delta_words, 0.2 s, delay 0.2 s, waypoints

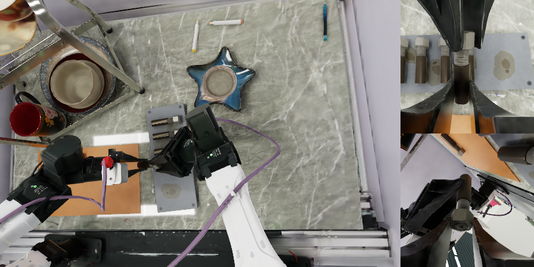R -191 574 -15, -83 56 -5, 44 60 -66, 29. L -243 597 -21, 87 49 8, 10 -1 -100, 20. Camera 707, -14 98 10, 99 14 0

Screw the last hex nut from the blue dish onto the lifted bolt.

R away 1 cw 1 close 29 L right 2 up 1 tipaway 2 cw 1 close 20
